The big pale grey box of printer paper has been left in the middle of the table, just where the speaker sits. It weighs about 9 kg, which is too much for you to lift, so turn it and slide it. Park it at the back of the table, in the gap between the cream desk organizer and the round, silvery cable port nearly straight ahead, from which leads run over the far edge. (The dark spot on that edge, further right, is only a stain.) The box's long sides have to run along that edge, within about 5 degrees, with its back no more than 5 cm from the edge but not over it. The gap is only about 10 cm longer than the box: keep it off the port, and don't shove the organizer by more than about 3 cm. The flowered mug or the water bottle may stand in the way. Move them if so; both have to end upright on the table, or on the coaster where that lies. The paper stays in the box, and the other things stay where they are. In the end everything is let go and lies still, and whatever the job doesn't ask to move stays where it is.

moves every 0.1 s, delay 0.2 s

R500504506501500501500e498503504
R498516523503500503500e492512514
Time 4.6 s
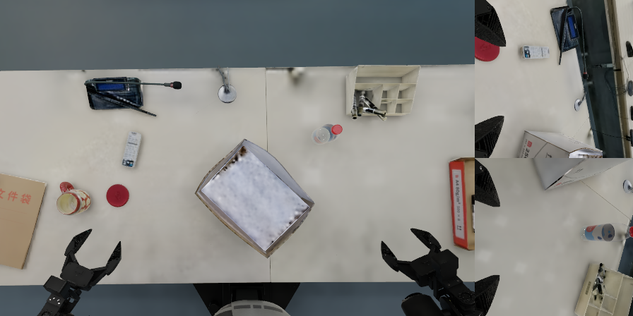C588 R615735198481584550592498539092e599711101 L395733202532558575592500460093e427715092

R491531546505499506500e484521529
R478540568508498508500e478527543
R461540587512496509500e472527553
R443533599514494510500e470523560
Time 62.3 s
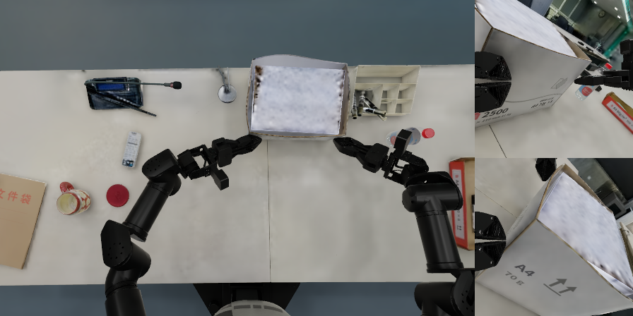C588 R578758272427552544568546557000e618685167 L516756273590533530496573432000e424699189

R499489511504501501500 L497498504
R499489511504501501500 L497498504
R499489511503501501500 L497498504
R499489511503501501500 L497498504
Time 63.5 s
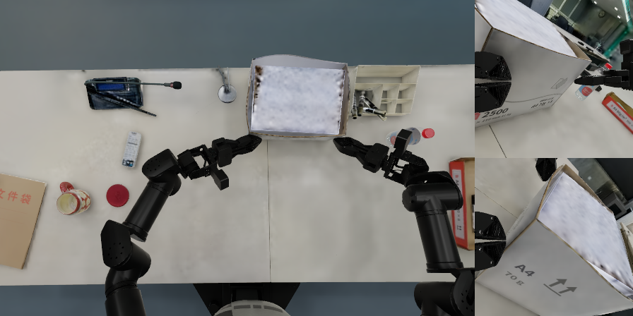C588 R578758272427552544568547557000e618685168 L516756273590533530496573432000e424699189

R499489511504501501500 L497498504
R499489511503501501500 L497498504
R499489511503501501500 L497498504
R499489511504501501500 L497498504
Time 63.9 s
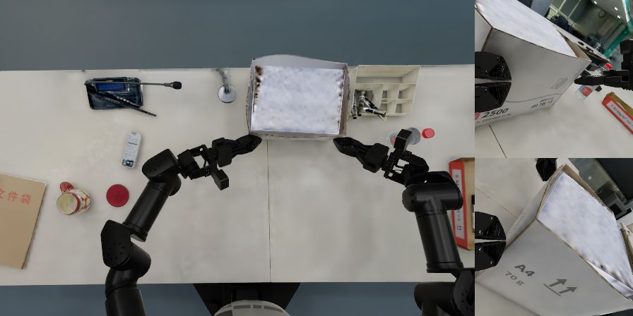C588 R578758272427552544568546557000e618685168 L516756273590533530496573432000e424699189

R499489511504501500500 L497498504
R499489511504501500500 L497498504
R499489511503501501500 L497498504
R499489511503502501500 L497498504
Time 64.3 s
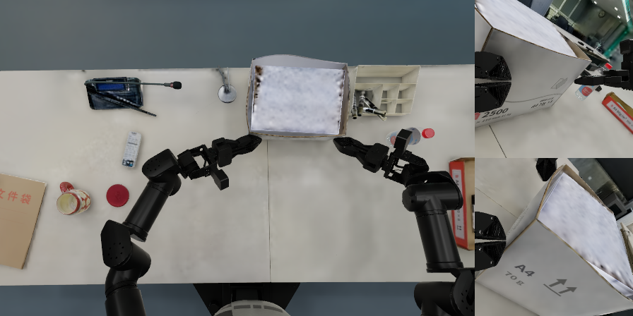C588 R578758272427552544568546557000e618685168 L516756273590533530496573432000e424699189

R499489511504502501500 L497498504
R499489511504501501500 L497498504
R499489511503501501500 L497498504
R499489511503501500500 L497498504
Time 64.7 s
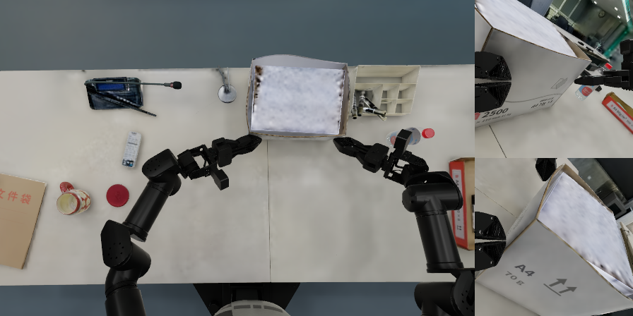C588 R578758272427552545568547557000e618685167 L516756273590533530496573432000e424699189

R499489511504501500500 L497498504
R499489511504501500500 L497498504
R499489511504501501500 L497498504
R499489511503501501500 L497498504
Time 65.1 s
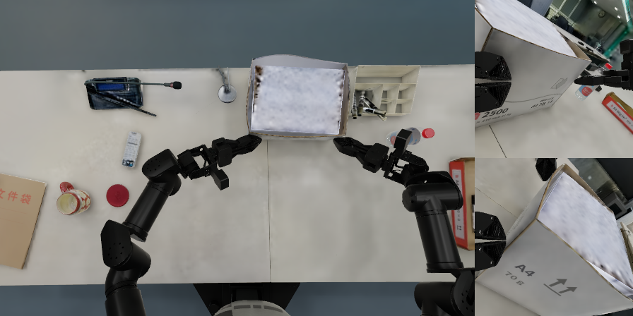C588 R578758272427553544568546557000e618685167 L516756273590533530496573432000e424699189

R499489511503501501500 L498498505
R499489512504501500500 L498498505
R499489514504501500500 L498498506500498500500
R500489515504501499500 L498498507
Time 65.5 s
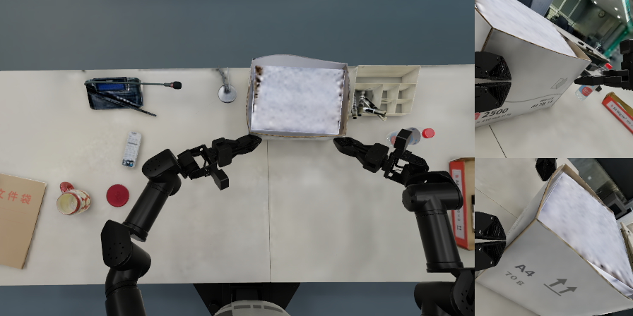C588 R578758272427552544568547557000e618685168 L516756273590533530496573432000e424699189

R500489515503501499500 L498497507
R499489515503501499500 L498497506501498500500
R499489515504501499500 L498497507
R499489515504501500500 L499497506
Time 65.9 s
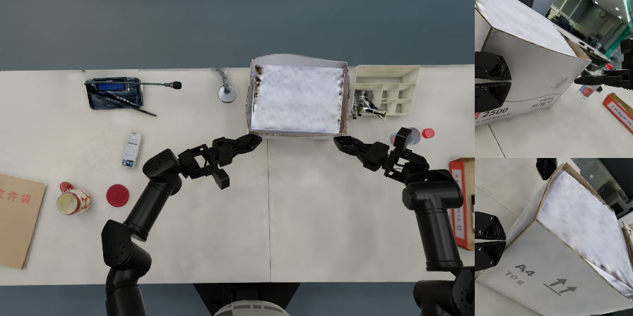C588 R579758273428554544569545557000e618685169 L517756273589533530496573432000e424699189

R499489515504501500500 L499497507500498500500
R499489515503501499500 L499497507
R499489514503501500500 L498497506
R499489514504501500500 L498497506
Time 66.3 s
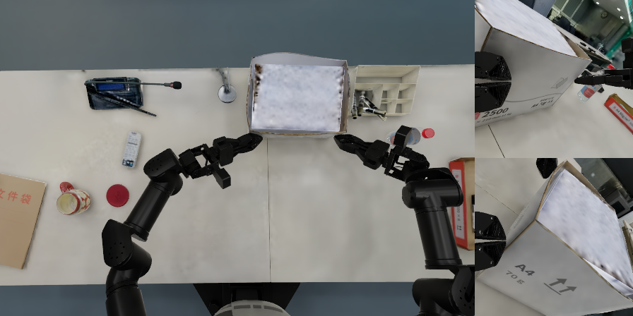C588 R579758275429555544569544557000e617685170 L517756274589533531497573432000e424699189

R499489513504501500500 L498497506
R498489513504501500500 L498497506
R499489514504500499500 L498497506501498500500
R499489514504500499500 L498497506
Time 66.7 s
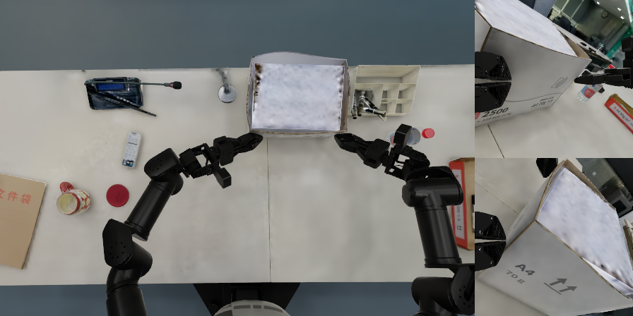C588 R579758275429555544570544557000e616684171 L517756274589534531497573432000e425699189

R498489514503501500500 L498497506
R498489513503501500500 L498497506
R498489514504501500500 L498497506
R498489513504501500500 L498498506500498500500
